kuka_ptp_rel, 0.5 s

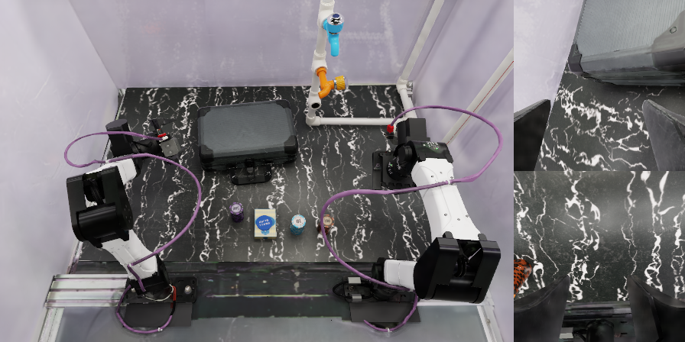R joints -5 73 62 -60 0 0, 242 -324 140, 33 -3 -94, -9 -100 0, 57. L joints 15 99 52 15 65 76, 440 278 137, 58 -78 -22, -65 -28 -70, 91. Camera -177 18 954, 51 2 -86, 0 -100 -2

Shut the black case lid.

R: GRIP(58.1)
L: PTP_REL {A1 -0.02, A2 0.01, A3 0.10, A4 -0.25, A5 0.10, A6 0.09}
L: GRIP(90.9)
